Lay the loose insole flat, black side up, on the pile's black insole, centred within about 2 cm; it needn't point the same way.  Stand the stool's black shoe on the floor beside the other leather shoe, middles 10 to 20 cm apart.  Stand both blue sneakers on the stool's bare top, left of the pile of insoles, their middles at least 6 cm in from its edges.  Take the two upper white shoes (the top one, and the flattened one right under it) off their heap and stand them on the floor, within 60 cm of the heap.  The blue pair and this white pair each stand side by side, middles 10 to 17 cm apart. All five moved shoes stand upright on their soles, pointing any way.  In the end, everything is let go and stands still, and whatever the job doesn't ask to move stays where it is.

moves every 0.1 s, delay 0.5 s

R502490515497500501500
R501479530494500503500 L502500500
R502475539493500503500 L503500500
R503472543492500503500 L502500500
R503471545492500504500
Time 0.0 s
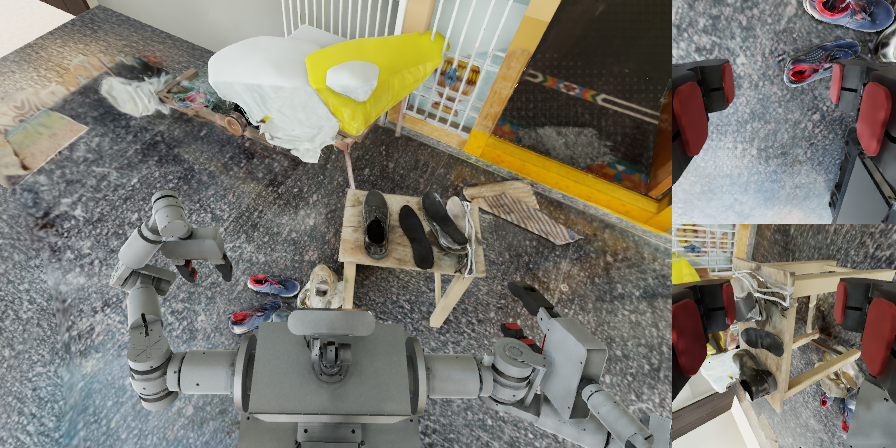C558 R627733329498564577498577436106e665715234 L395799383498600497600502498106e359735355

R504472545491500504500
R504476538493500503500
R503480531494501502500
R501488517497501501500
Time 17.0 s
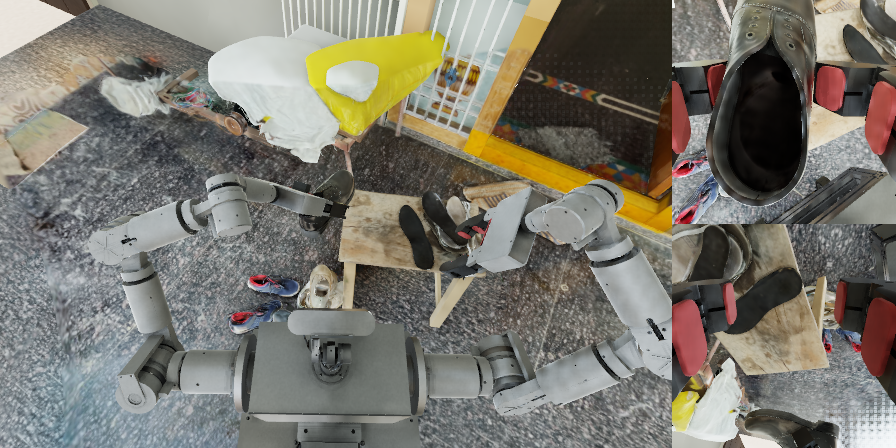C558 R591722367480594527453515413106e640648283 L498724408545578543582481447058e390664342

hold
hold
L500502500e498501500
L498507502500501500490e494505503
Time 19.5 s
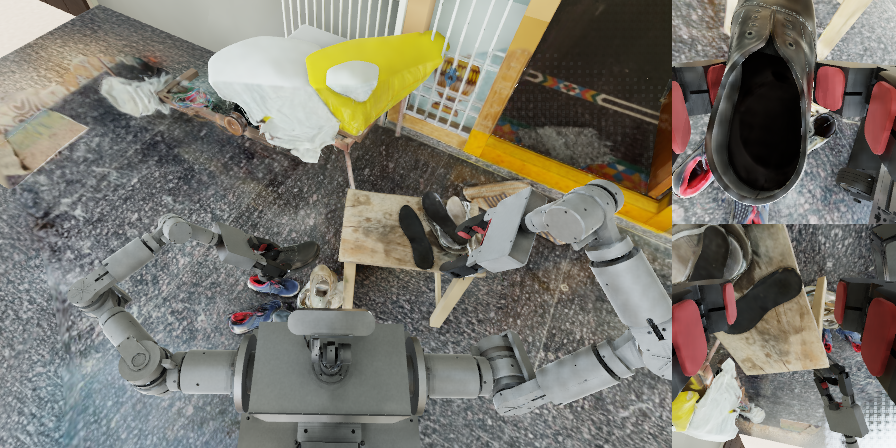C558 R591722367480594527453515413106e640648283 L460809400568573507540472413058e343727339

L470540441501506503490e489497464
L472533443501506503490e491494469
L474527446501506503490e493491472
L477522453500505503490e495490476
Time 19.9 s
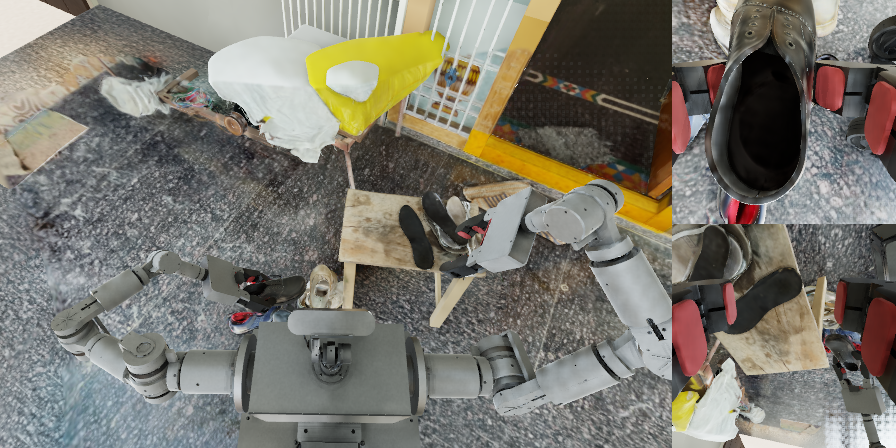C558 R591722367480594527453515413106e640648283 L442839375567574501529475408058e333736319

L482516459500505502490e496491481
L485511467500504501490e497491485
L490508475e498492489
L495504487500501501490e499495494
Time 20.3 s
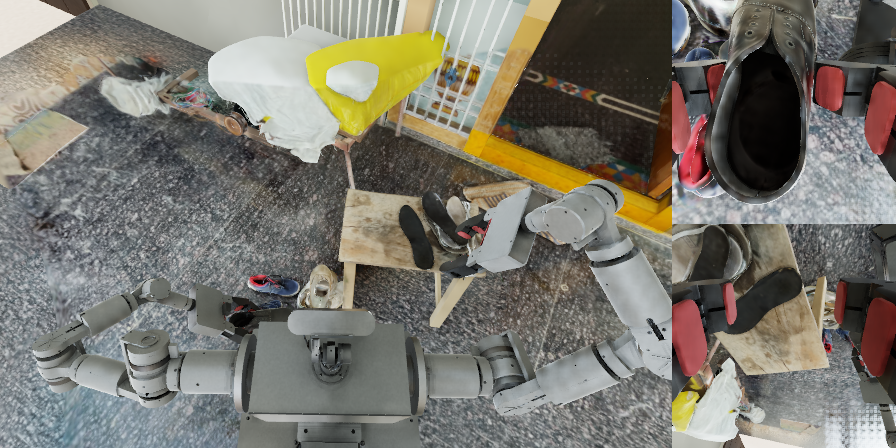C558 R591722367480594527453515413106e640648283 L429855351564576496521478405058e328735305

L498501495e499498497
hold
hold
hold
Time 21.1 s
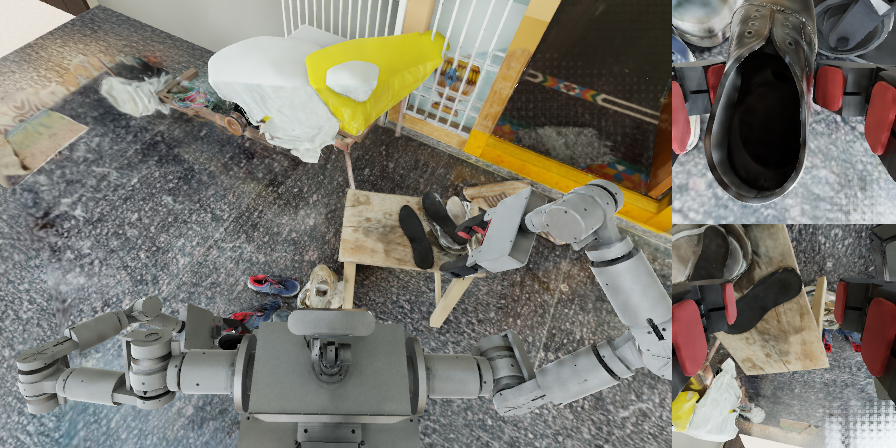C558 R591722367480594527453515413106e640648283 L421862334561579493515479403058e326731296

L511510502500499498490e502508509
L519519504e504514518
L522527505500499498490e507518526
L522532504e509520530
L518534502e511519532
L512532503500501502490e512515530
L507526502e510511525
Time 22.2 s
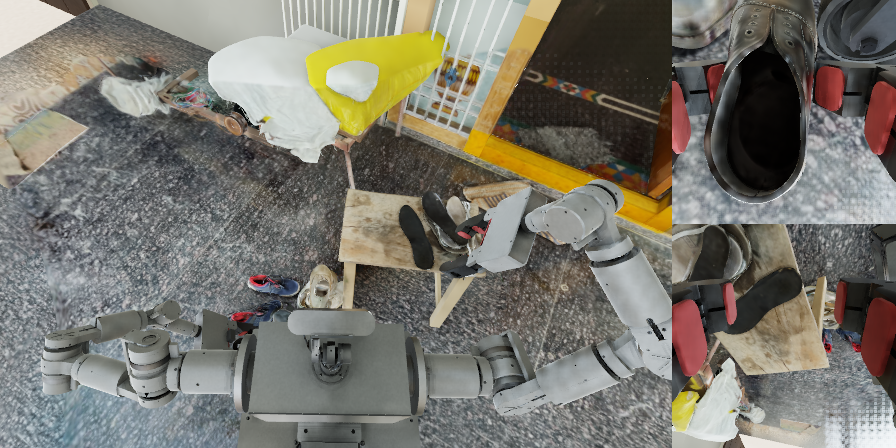C558 R591722367480594527453515413106e640648283 L432878334563577493515478404058e331740310

hold
hold
L500500500500500500540
L500500500500500500540
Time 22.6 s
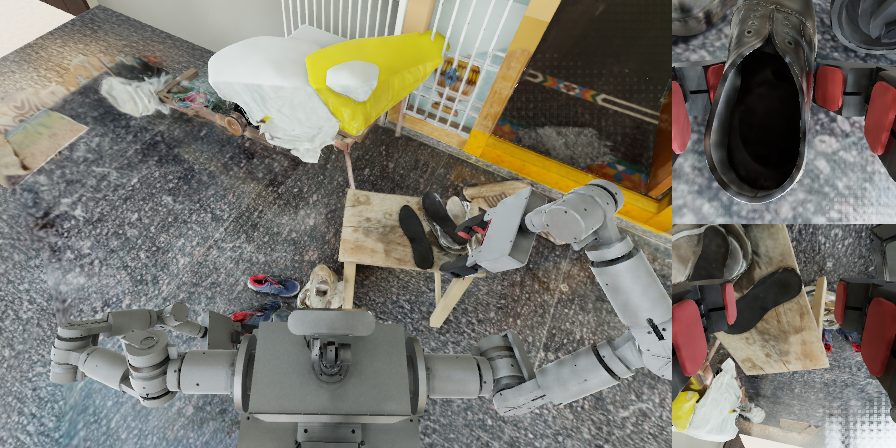C558 R591722367480594527453515413106e640648283 L433884335561579492515479403058e333742316

L500500500500500500540
L500500500500500500516
L500500500500500500528
hold
hold
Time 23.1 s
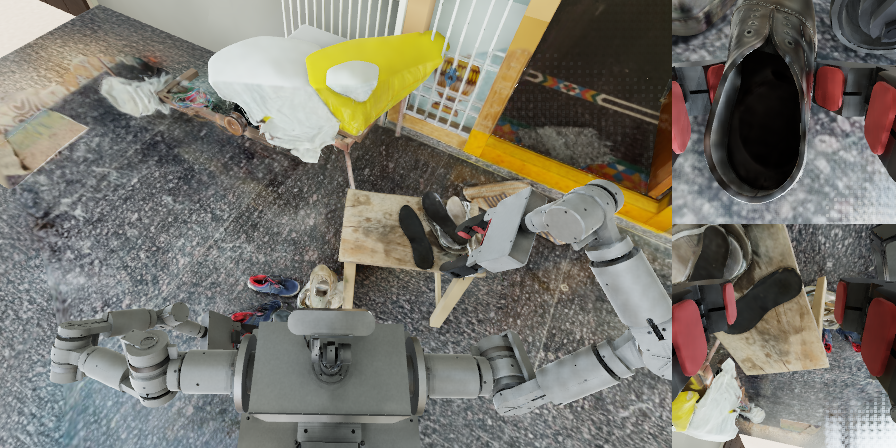C558 R591722367480594527453515413106e640648283 L433884335561579493515479403075e333742316

hold
hold
L496483499
L492465498
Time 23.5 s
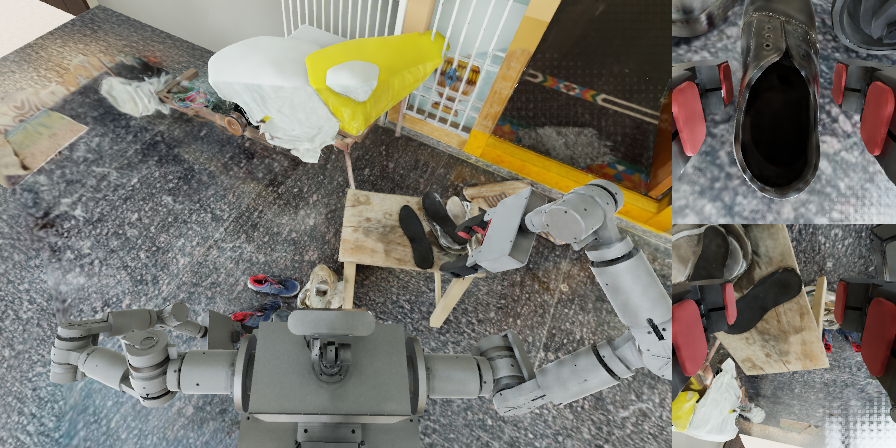C558 R591722367480594527453515413106e640648283 L433884335561579493515480403106e333742316

L489455499
L487450498
L488457499
L490465500
L496481499
L498496499
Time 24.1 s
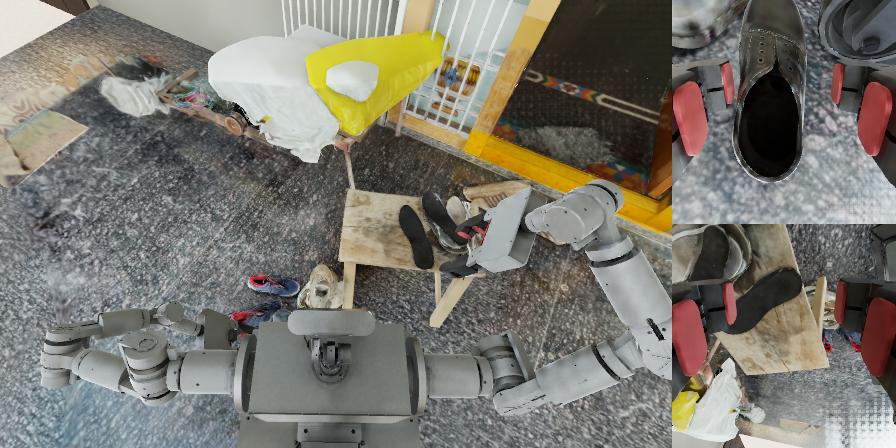C558 R591722367480594527453515413106e640648283 L431874334562578493515479403106e330737311

L500500500
hold
hold
L495505510501499501500e500502502
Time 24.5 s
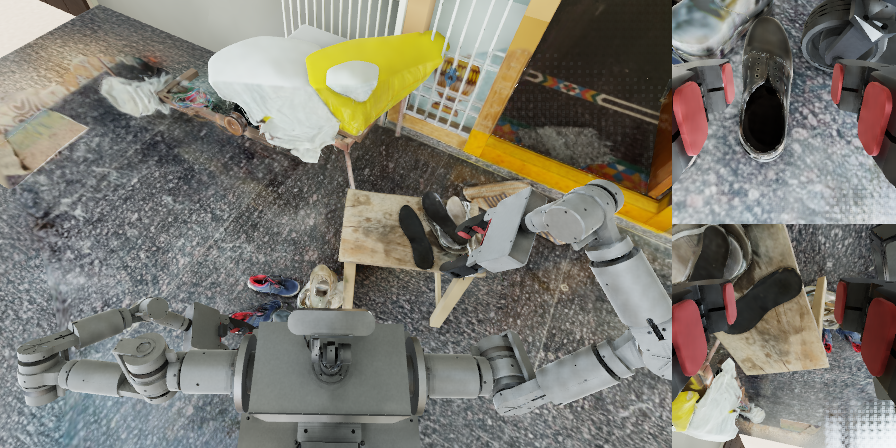C558 R591722367480594527453515413106e640648283 L427858334562578493515479403106e326728300

L484516535505494505500e501505503
L477522561510489508500e502509502
L479517573512487506500e502512501
L486508567511488503500e502513500
L493502543508492501500e502509499
L499500515503497500500e501504499
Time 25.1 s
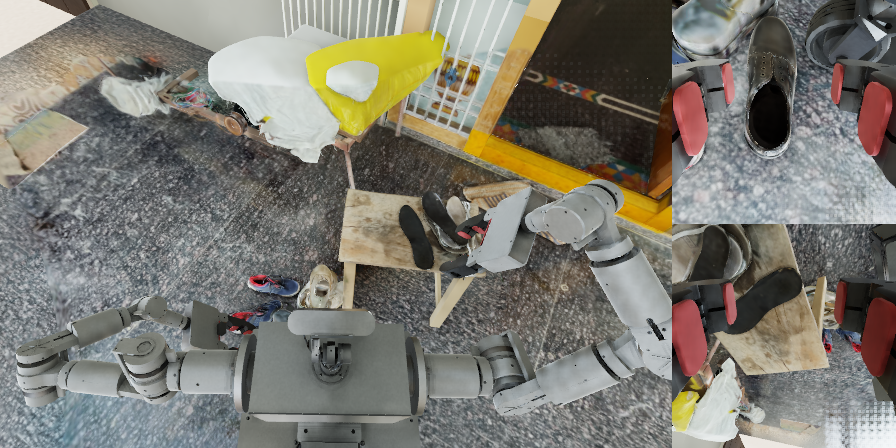C558 R591722367480594527453515413106e640648283 L425859339560580496518481403106e326729300

hold
hold
hold
hold
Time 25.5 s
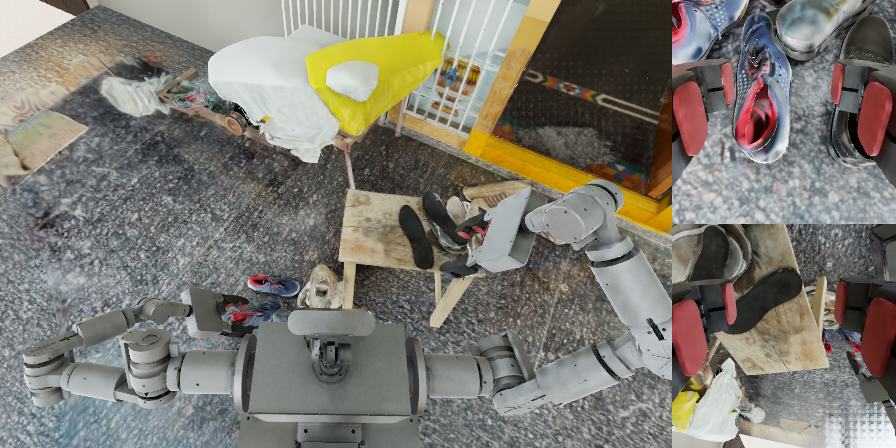C558 R591722367480594527453515413106e640648283 L418864368553582519536499407106e327732300

R499500507500502501500e498499505
R494502524499508501500e489495517
R487505545498515502500e476491535
R479511563497520502500e465491550
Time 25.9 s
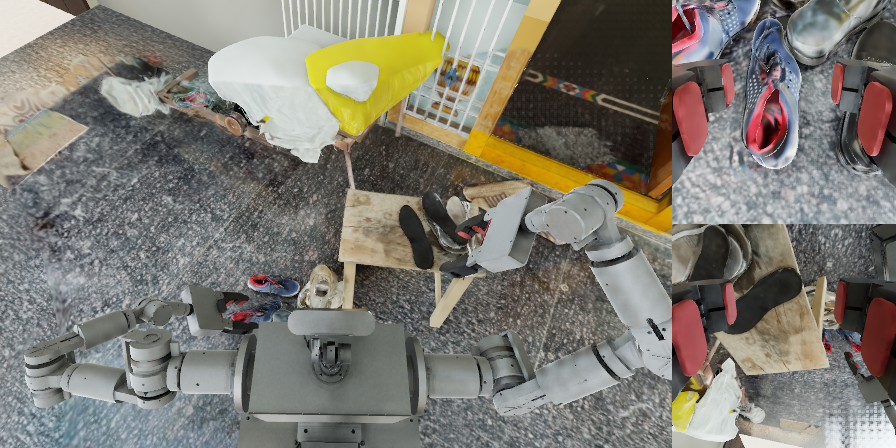C558 R591722367480594527453515413106e640648283 L418864369553582521537500407106e327733300

R471520575497522503500e457496561
R463531581497524503500e451504568
R457541580497524504500e448514569
R452548572497521505500e448522563
R450550561498519505500e452528554
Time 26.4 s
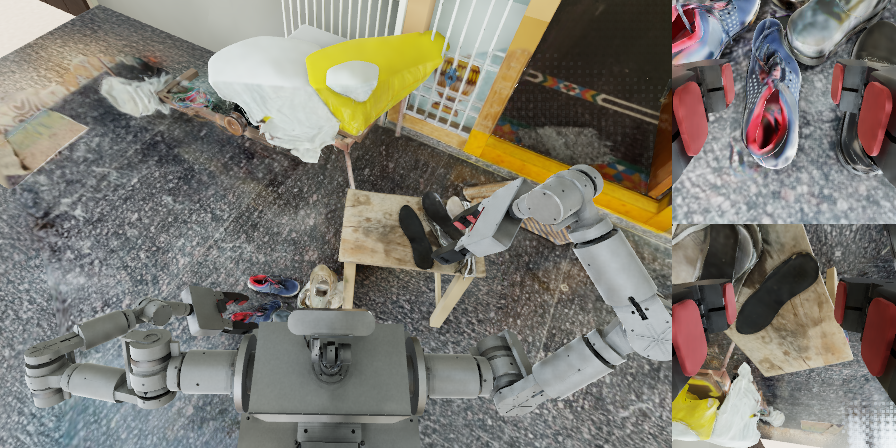C558 R588724381482594528439511422106e634646293 L418864369553582521537500407106e327733300

R453547547498516505500e460529542
R461541532498511504500e469525531
R476525517499507503500e482515516
R491511505e494505504
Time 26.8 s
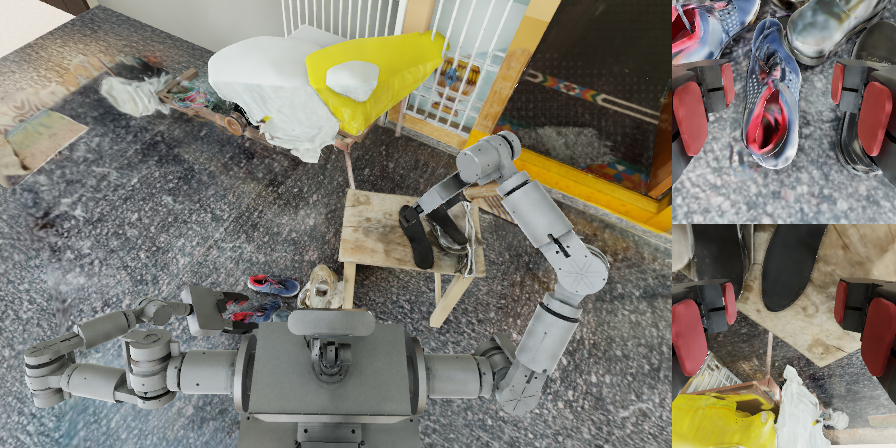C558 R573738414487594530415505447106e615649320 L418864369553582521537500407106e327733300

R499501501
hold
hold
hold
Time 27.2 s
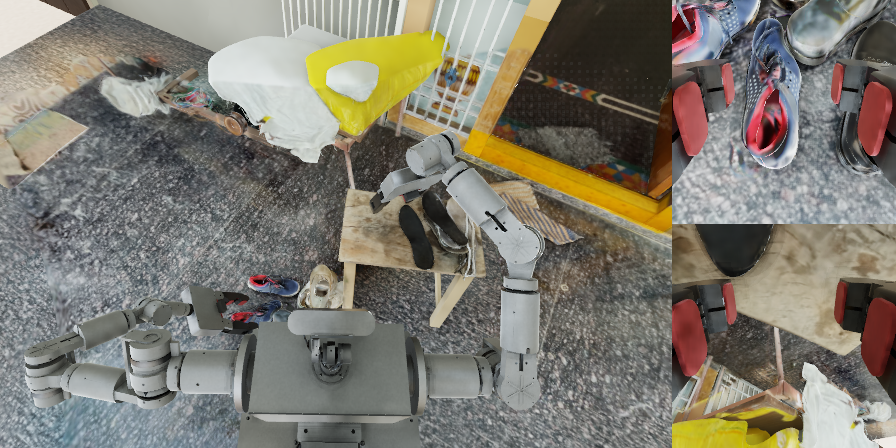C558 R555756432487595530406497466106e599660338 L418864369553582521537500407106e327733300

hold
R500501501
R500502501
R500502501
R500502502501499499500
R500503501
R500502500
R500502500
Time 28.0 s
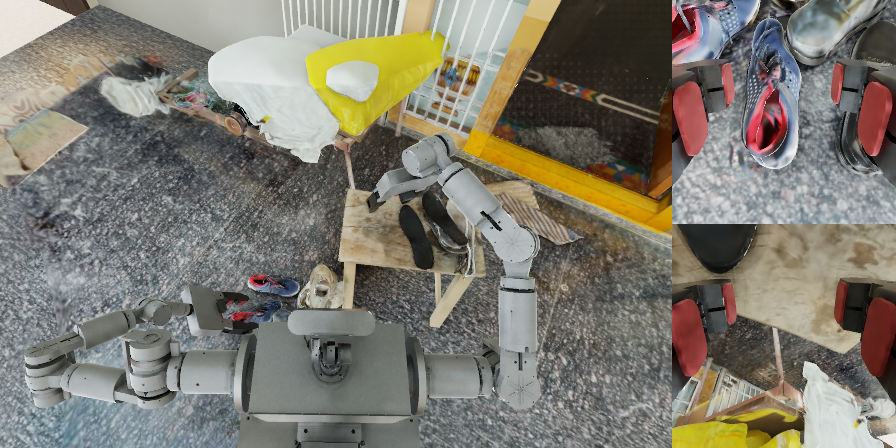C558 R553757433486594530405496468106e598661339 L418864369553582521537500407106e327733300

R500502501
R500503500
R500503500
R500502500
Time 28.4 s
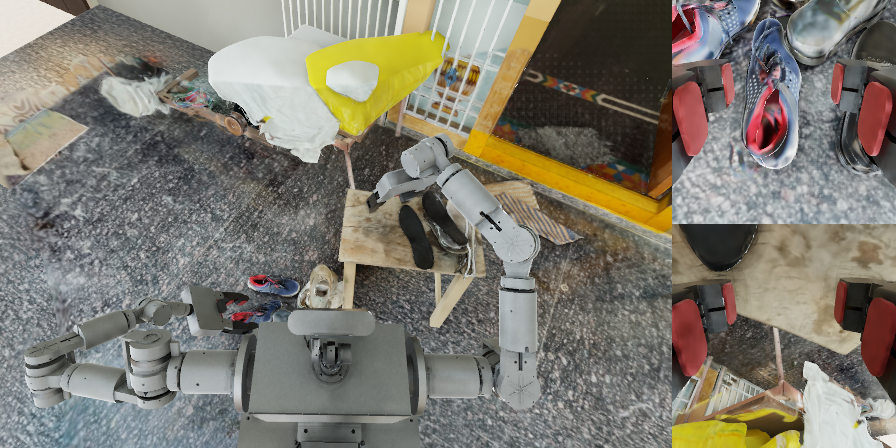C558 R553758434486594531406497467106e598661339 L418864369553582521537500407106e327733300

R500502501
R500502500
R500502500
R500503500
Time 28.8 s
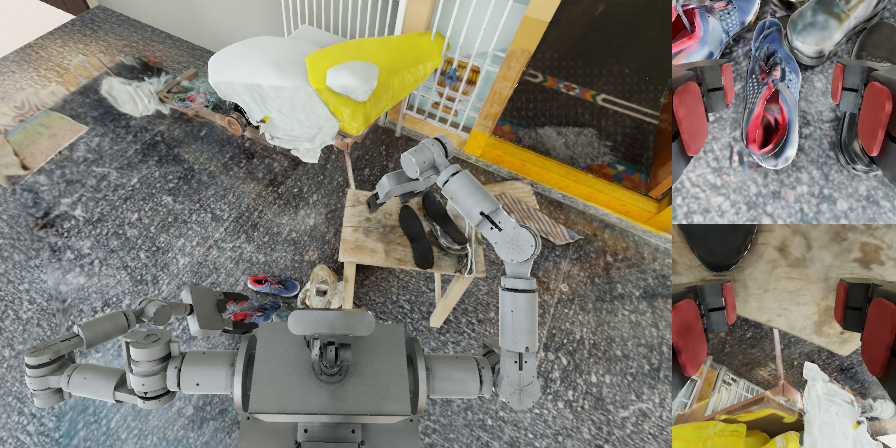C558 R554759434486594531406497467106e598661339 L418864369553582521537500407106e327733300

R500503501
R500502500e496499499
R500502500e496499498
R500502500
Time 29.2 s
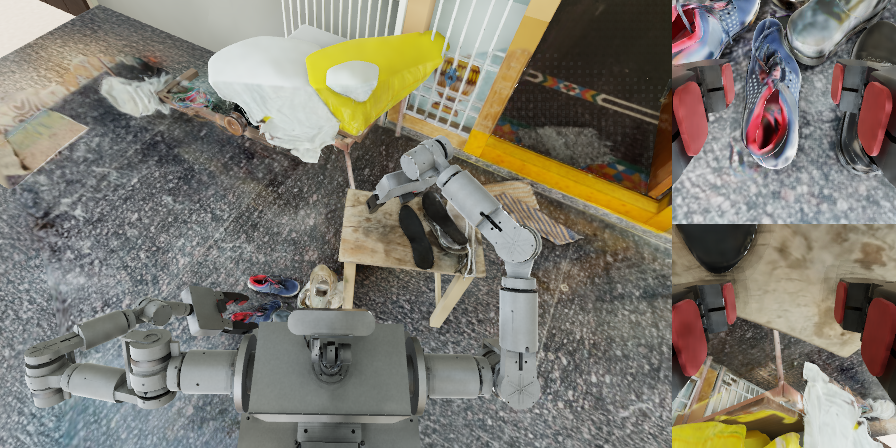C558 R553760434486594531406497467106e599661339 L418864369553582521537500407106e327733300

R500502500
R500500500
hold
R500500500
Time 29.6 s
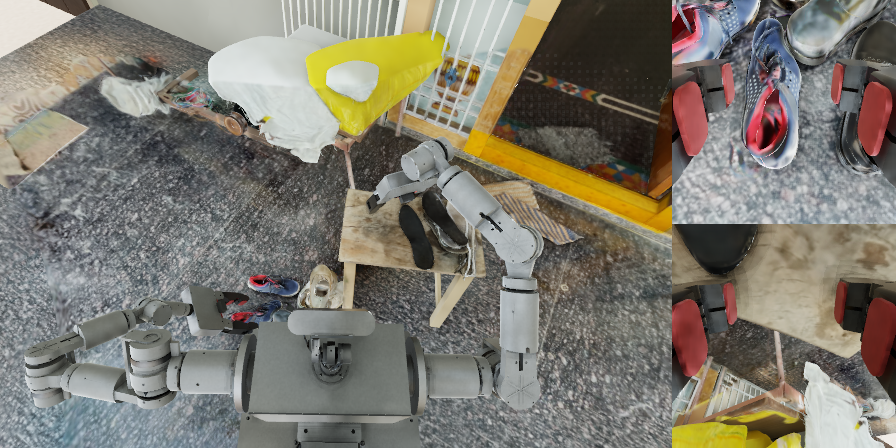C558 R554760434486594531406497467106e598660338 L418864369553582521537500407106e327733300

hold
R502500494
R504499488
R505499487
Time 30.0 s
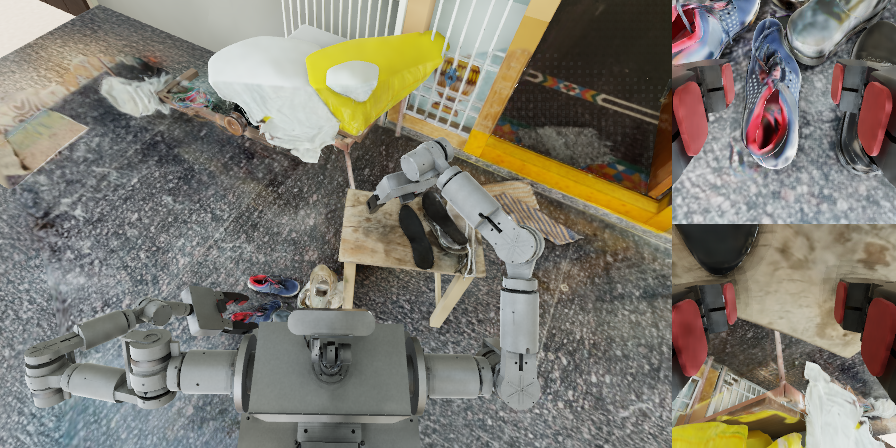C558 R554760434486594532405497468106e599660338 L418864369553582521537500407106e327733300

R503500493
R503500494
R505500489
R505500487
R503499492
R503500493
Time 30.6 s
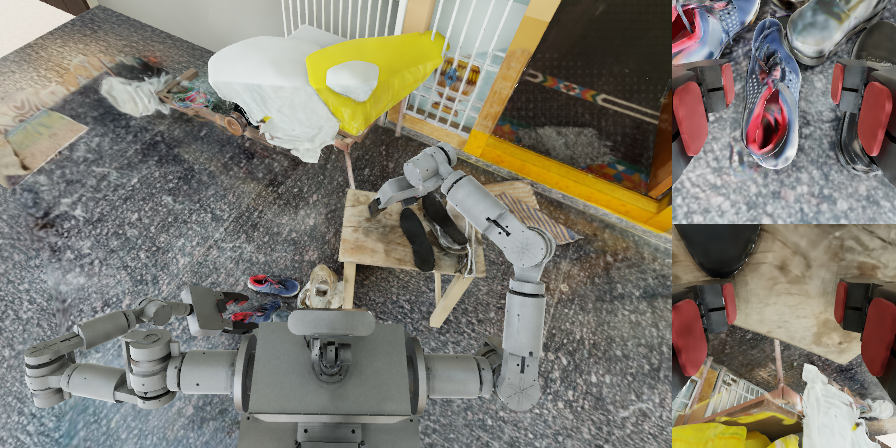C558 R555760430486594532406498467106e601657335 L418864369553582521537500407106e327733300

R504502489
R504502488
R503502493
R504501492
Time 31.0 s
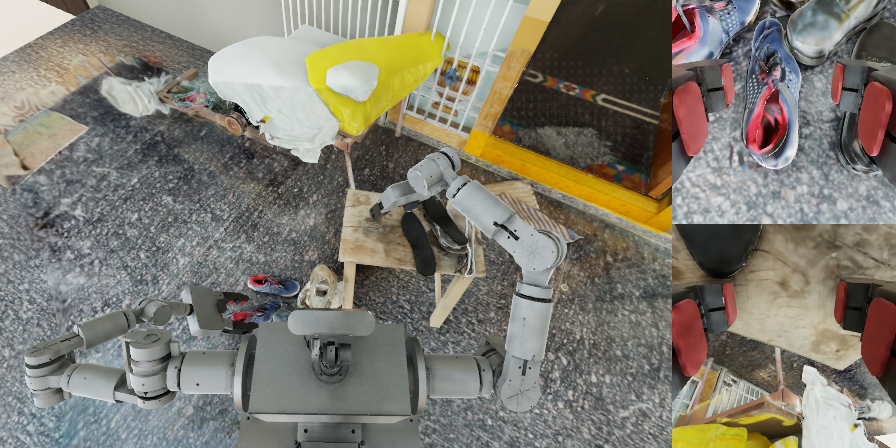C558 R556760426486594532406498466106e604654331 L418864369553582521537500407106e327733300

R505501487
R506501485
R510505480498503501500e511494489
R506499488499503501500
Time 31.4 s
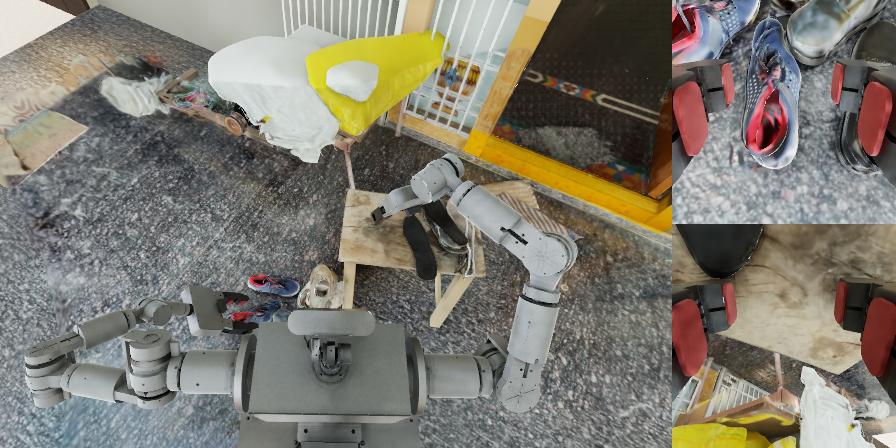C558 R557760423486593533406498466106e607652328 L418864369553582521537500407106e327733300

R513508477497504502500e514493487
R517510473496505501500e515493485
R507488487499503501500
R500500500500500500500
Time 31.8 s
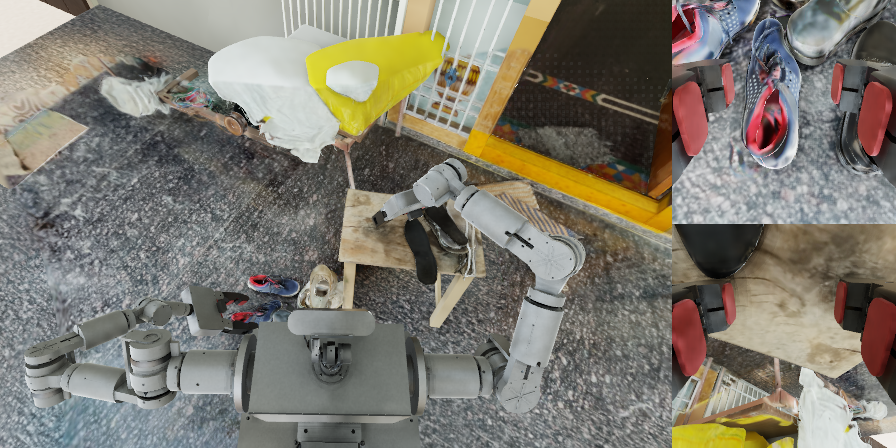C558 R558760420486594533407499464106e608651325 L418864369553582521537500407106e327733300

R500500500500500500500
R503499495
R502499497
hold
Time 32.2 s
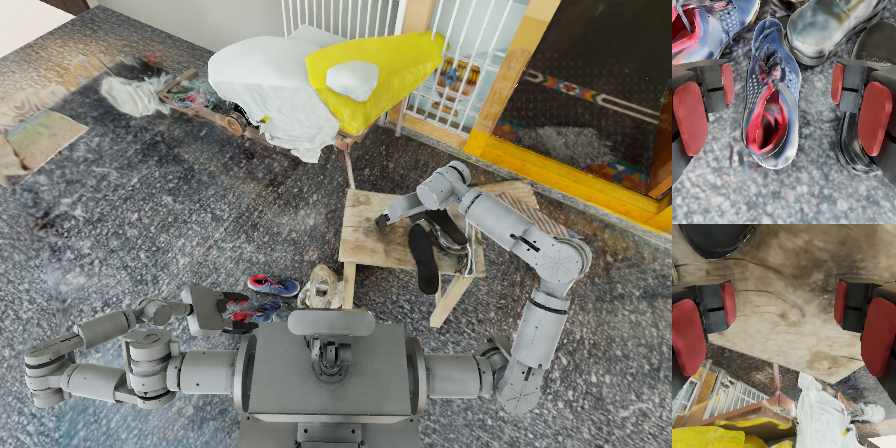C558 R560761417486594532407499463106e610650324 L418864369553582521537500407106e327733300

hold
R501485499
R501471498
R502471494
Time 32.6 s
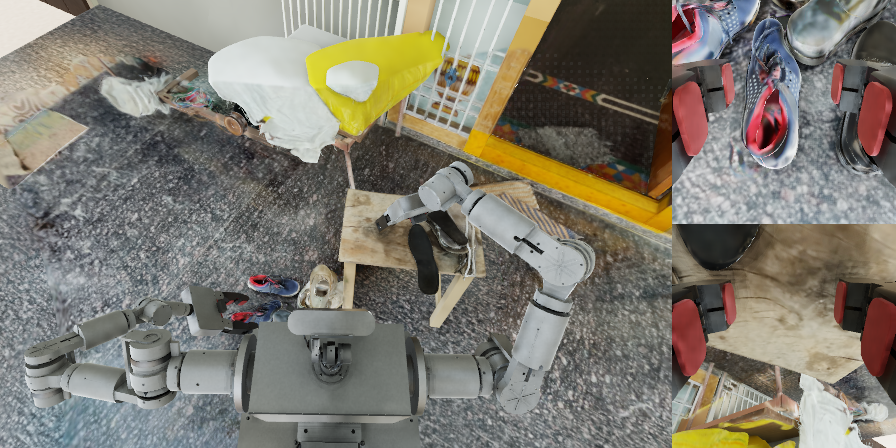C558 R560759414486594531406497466106e611649322 L418864369553582521537500407106e327733300

R504474490
R502486493
R500496498
hold
hold
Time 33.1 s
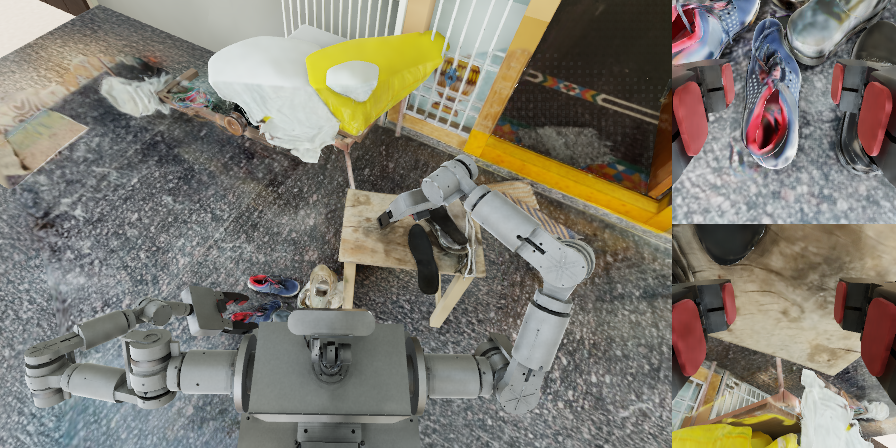C558 R561754414486594531406497466106e611648321 L418864369553582521537500407106e327733300

hold
R503500494500501500500e501498496
R510501478498505499500e504493484
R518502459497510498500e506489470
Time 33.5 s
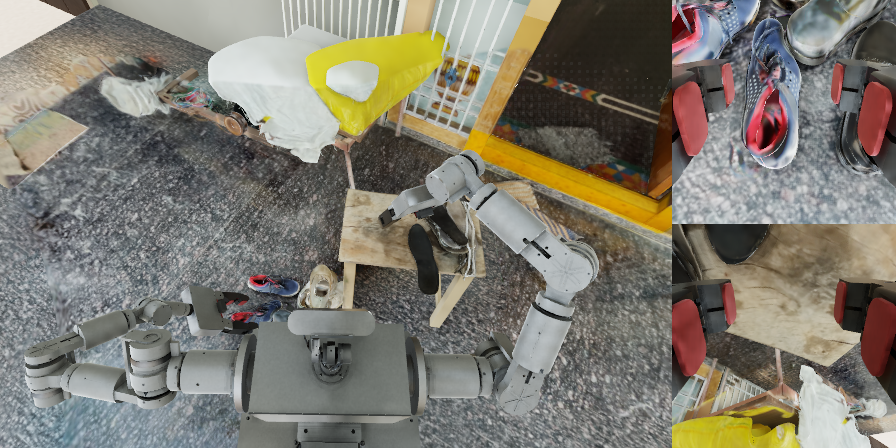C558 R561747411486594531406497466106e611647318 L418864369553582521537500407106e327733300

R527505443496514498500e509486457
R534509433495517498500e511487449
R536513431495518498500e511491448
R533515436495517498500e510495452
R527513447496514499500e508498461
R517509468498509499500e506500475
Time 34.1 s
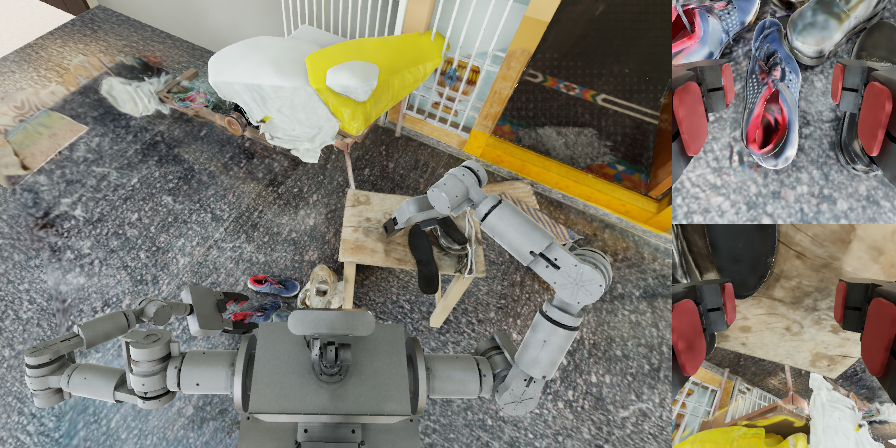C558 R566748399491595529403498476106e613644309 L418864369553582521537500407106e327733300

R506503489500504500500e502500490
R501500498
hold
hold
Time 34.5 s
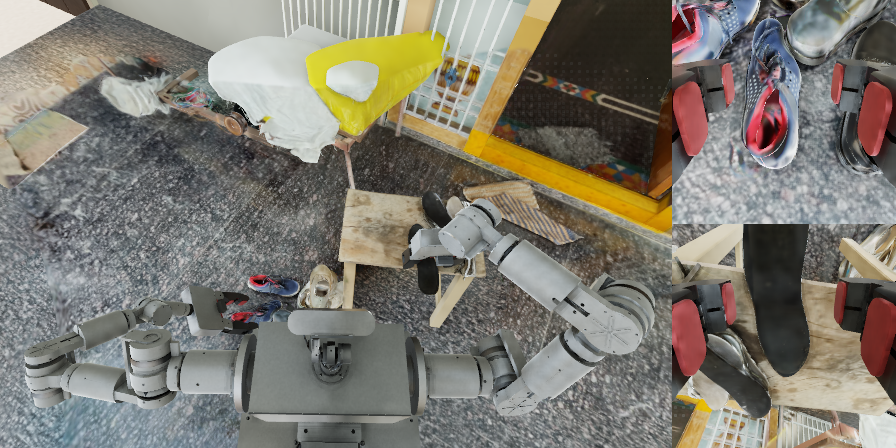C558 R580754371500597523400500501106e616640290 L418864369553582521537500407106e327733300

hold
R500506499500498500500
R499512499
R499514499500498499500
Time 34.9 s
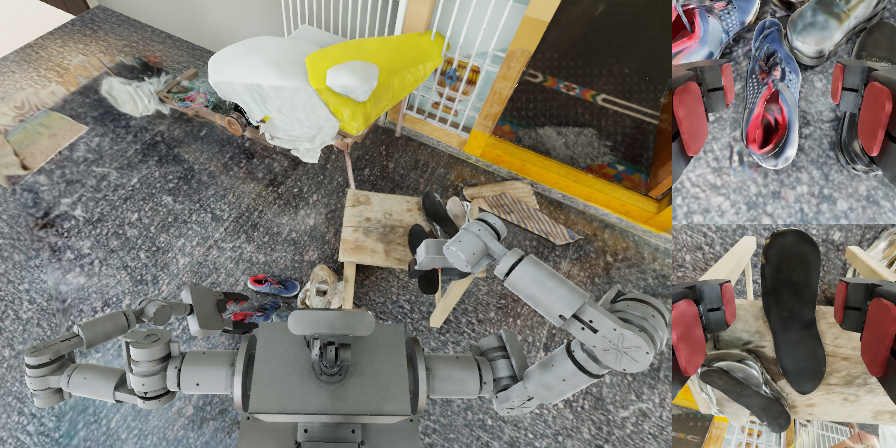C558 R583756365502598522400501507106e617640284 L418864369553582521537500407106e327733300

R499514499500497499500
R500511499e509502507
R500511499e509502507
R500513500
R500513500
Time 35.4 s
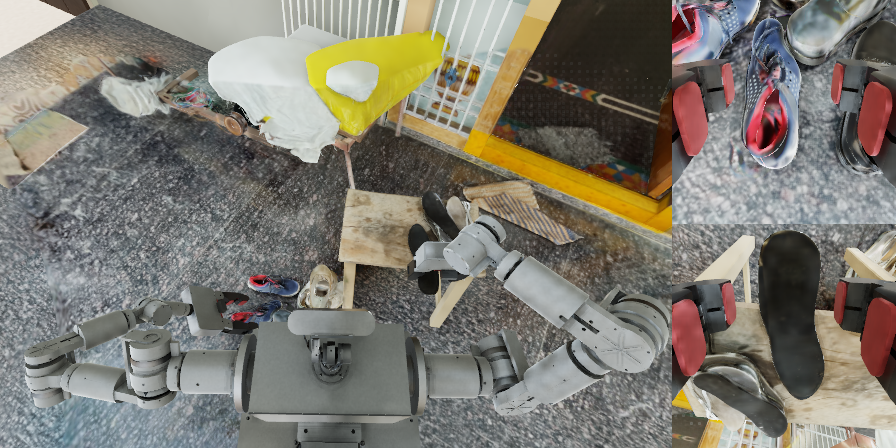C558 R582759365501598522400500505106e618640285 L418864369553582521537500407106e327733300

R500507500
hold
R500500501500499500495
R500500501500499500495
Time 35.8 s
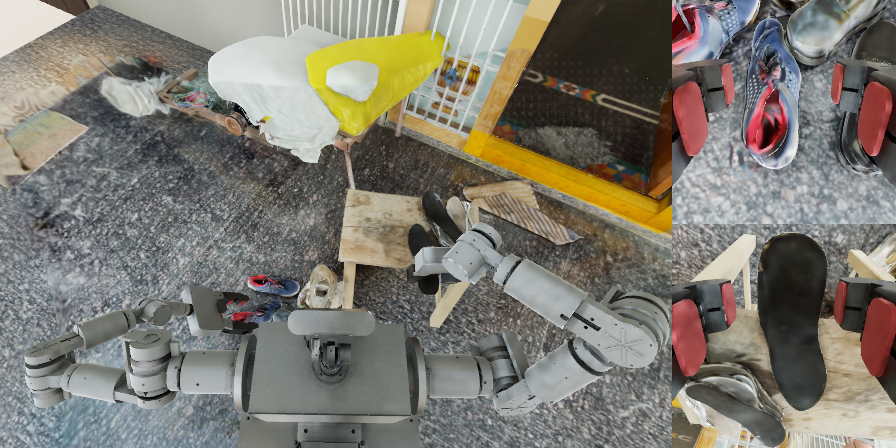C558 R583764364502597522400501503106e620641286 L418864369553582521537500407106e327733300

R500500500500500500495
R500500500500500500495
R500500500500500500495
R500500500500500500495
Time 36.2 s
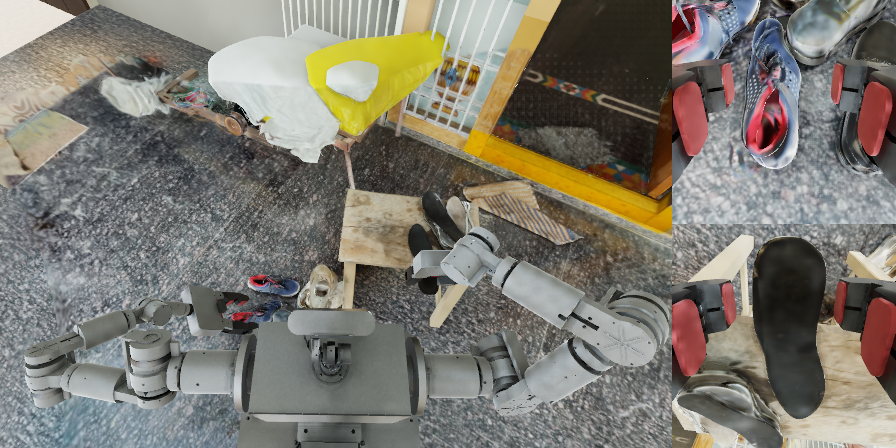C558 R582766364501597522400501503106e620641287 L418864369553582521537500407106e327733300

R500500500500500500495
R500500500500500500495
R500500500500500500495
R500500500500500500495
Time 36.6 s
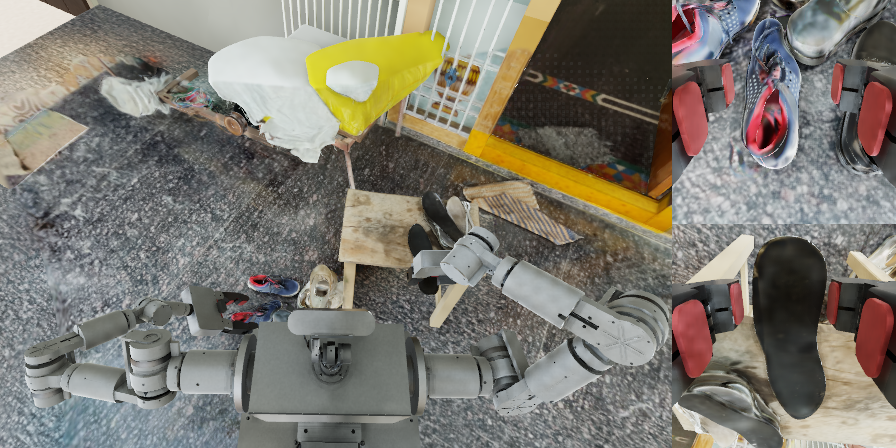C558 R583766364501597522400501502095e620641287 L418864369553582521537500407106e327733300

R500500500500500500495
R500500500500500500495
R500500500500500500495
R500500500500500500495
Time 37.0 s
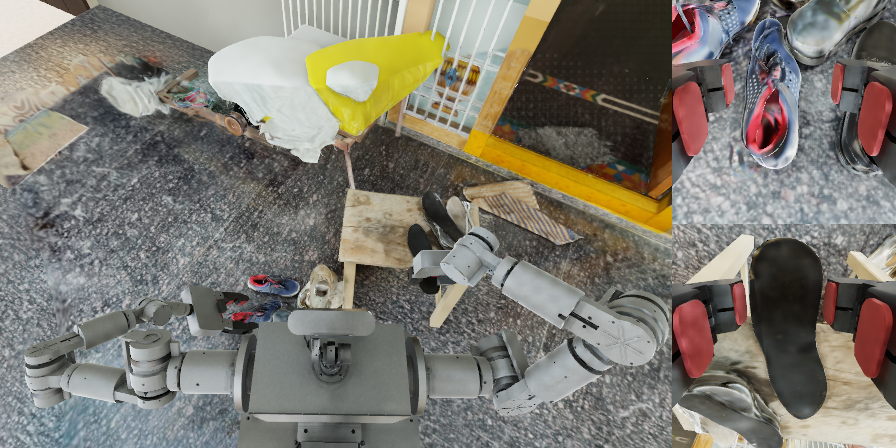C558 R583766364501597522400501502081e620641287 L418864369553582521537500407106e327733300

R500500500500500500495
R500500500500500500495
R500500500500500500495
R500500500500500500495
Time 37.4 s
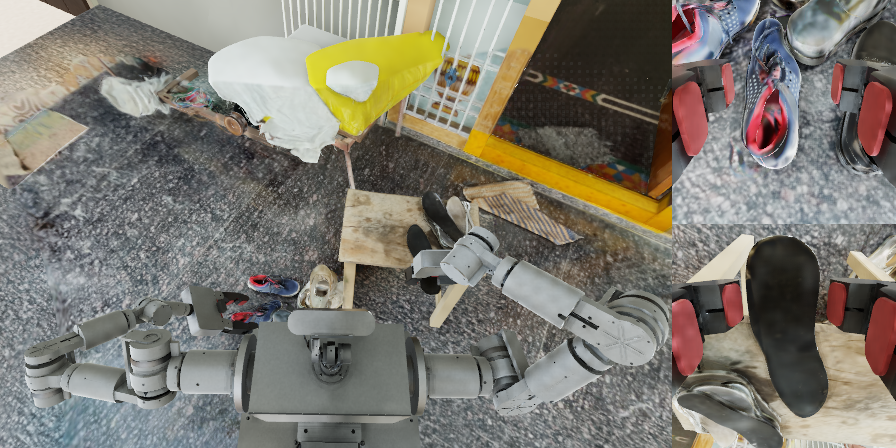C558 R583766364502597522400501502071e620641287 L418864369553582521537500407106e327733300

R500500500500500500495
R500500500500500500495
R500500500500500500495
R500500500500500500495
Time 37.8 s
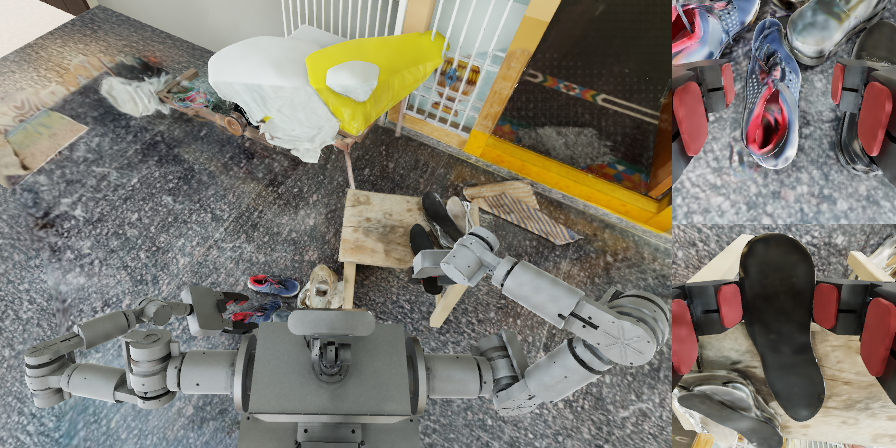C558 R583766364502597522400501502055e620641287 L418864369553582521537500407106e327733300

R500500500500500500495
R500500500500500500495
R500500500500500500495
R500500500500500500495
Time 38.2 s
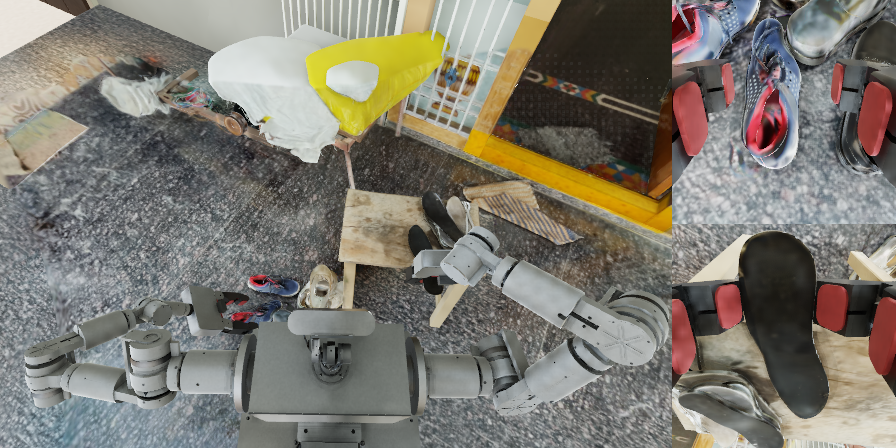C558 R583766364502597522400501502043e620641287 L418864369553582521537500407106e327733300

R500500500500500500495
R500500500500500500495
R500500500500500500495
R500500500500500500496
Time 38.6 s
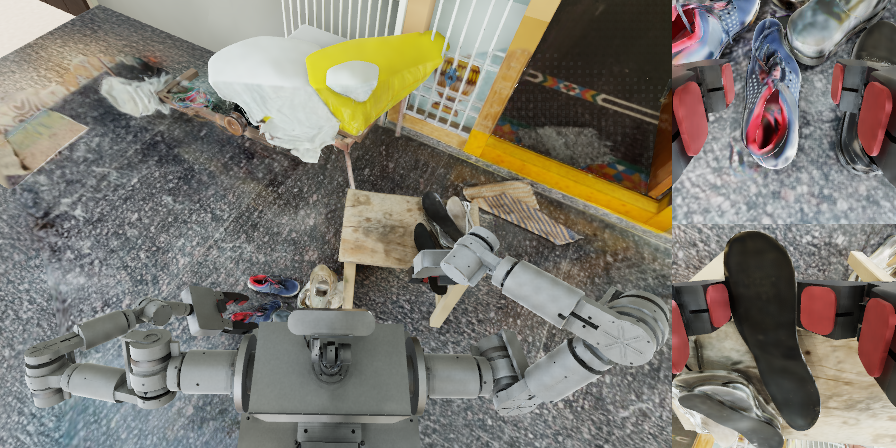C558 R583766364502597522400501502029e620641287 L418864369553582521537500407106e327733300

R500500500500500500495
R500500500500500500496
hold
hold
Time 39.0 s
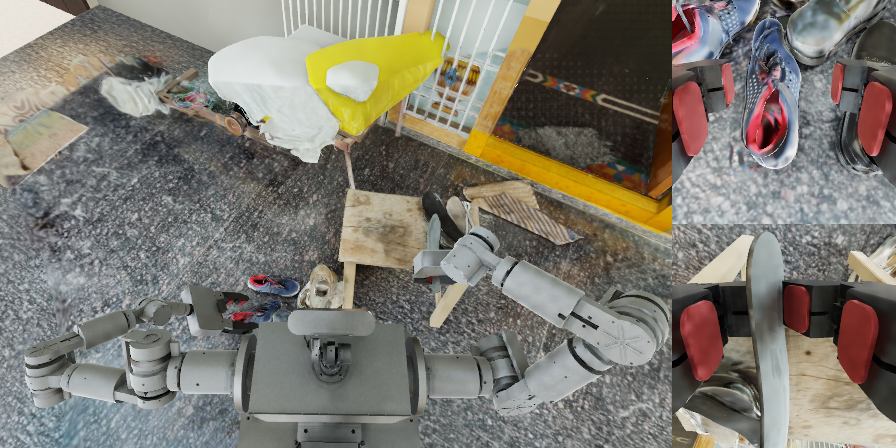C558 R583767364502597522400501503010e619641287 L418864369553582521537500407106e327733300

R500500500500500500509
hold
hold
hold
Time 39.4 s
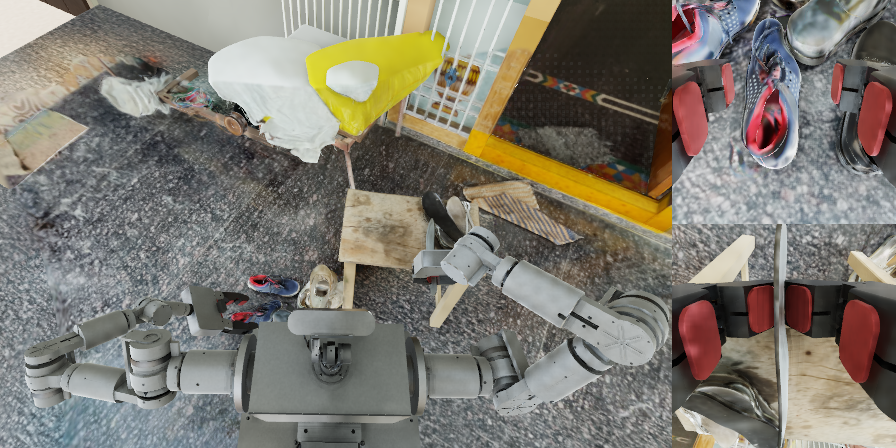C558 R583766364502597522400501503003e619641287 L418864369553582521537500407106e327733300

R500481500
R500462500
R505454510
R510455520
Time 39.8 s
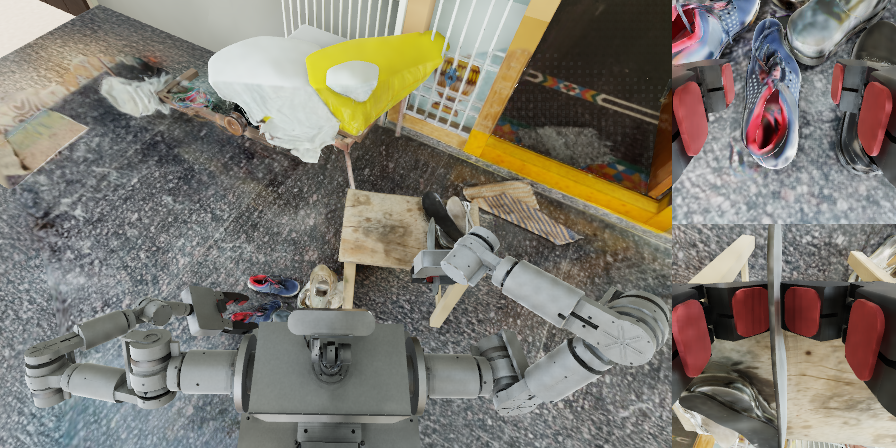C558 R583766364502597522400501503002e620641287 L418864369553582521537500407106e327733300

R514467524
R514476527
R508489515
R503498503
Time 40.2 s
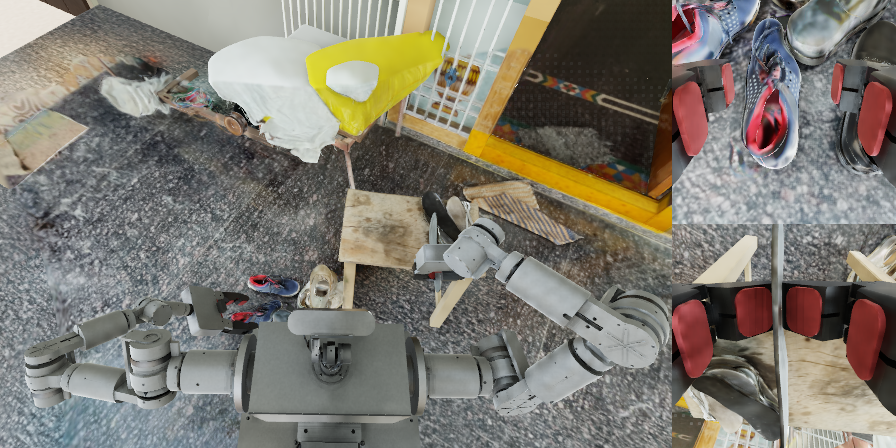C558 R584757365502598522400502503002e620641287 L418864369553582521537500407106e327733300

hold
hold
hold
hold
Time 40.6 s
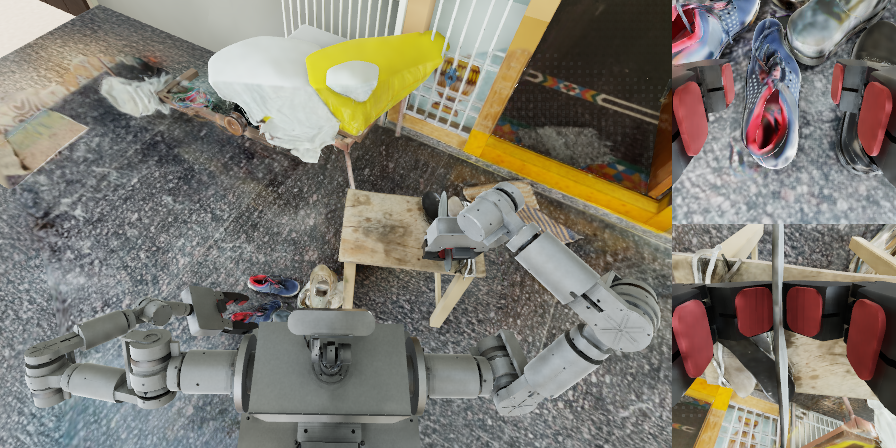C558 R589743375502597522400501503002e621641292 L418864369553582521537500407106e327733300

hold
hold
hold
hold
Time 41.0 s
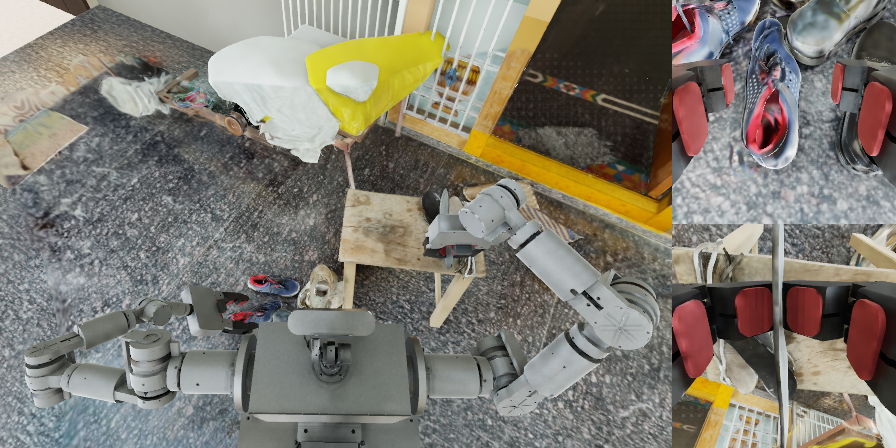C558 R589743375502597522400501503002e621642293 L418864369553582521537500407106e327733300

hold
hold
hold
hold
hold
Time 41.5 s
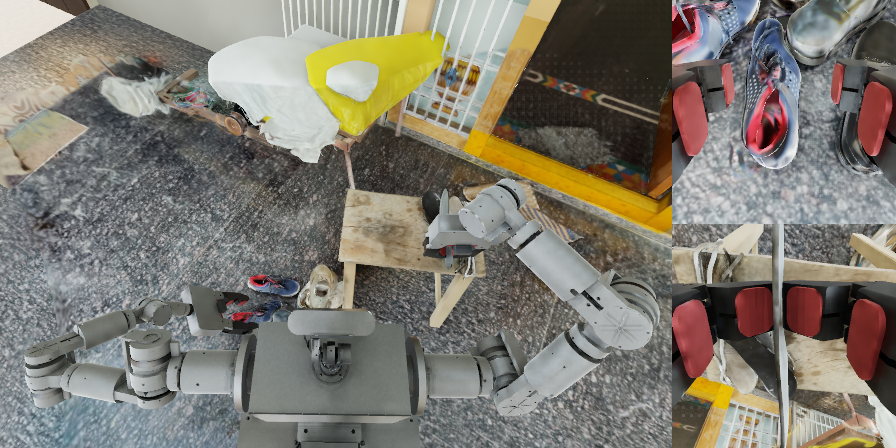C558 R589743375502597522400501503002e621642293 L418864369553582521537500407106e327733300

hold
hold
hold
hold
hold
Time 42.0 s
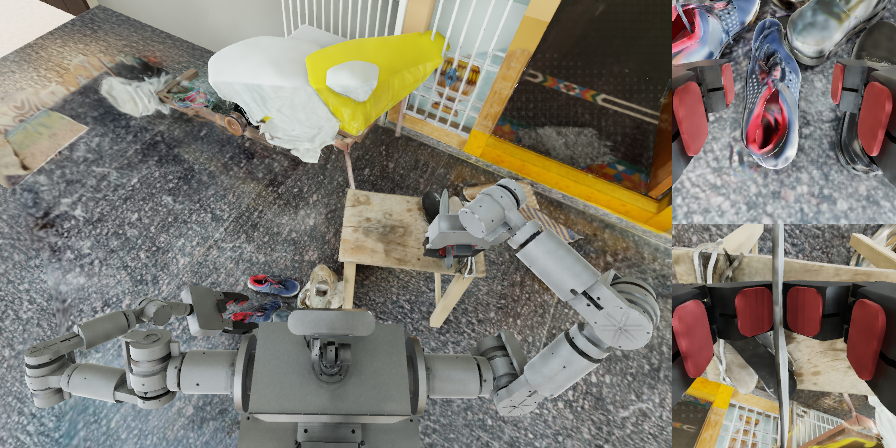C558 R589743375502597522400501503002e621642293 L418864369553582521537500407106e327733300

hold
hold
hold
hold
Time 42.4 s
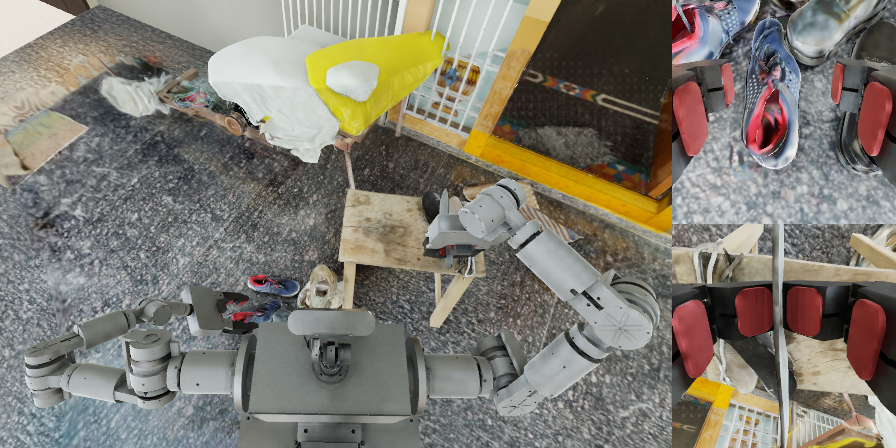C558 R589743375502597522400501503002e621642293 L418864369553582521537500407106e327733300

hold
hold
hold
hold
